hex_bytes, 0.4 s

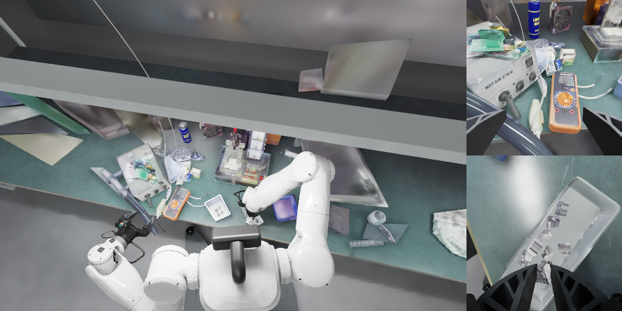R 77 1212 316, 0 100 -1, 44 1 90, 13. L -439 1061 274, 24 58 78, 96 -1 -29, 90. Camera 1273, -2 87 49, 100 2 0

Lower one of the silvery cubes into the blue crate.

7AC7FB73E800800800FA0800800800800800800000
